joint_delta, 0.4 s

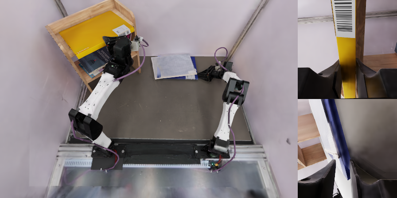R joints -17 148 113 -19 -57 40, 565 -318 18, 55 71 -44, -27 -34 -90, 22. L joints -26 91 97 -9 -51 87, 448 266 447, 90 43 -5, -5 -1 -100, 19. Camera -153 45 938, 48 2 -88, 1 -100 -2

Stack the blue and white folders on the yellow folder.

R509513517504487510478 L501494463544505508530
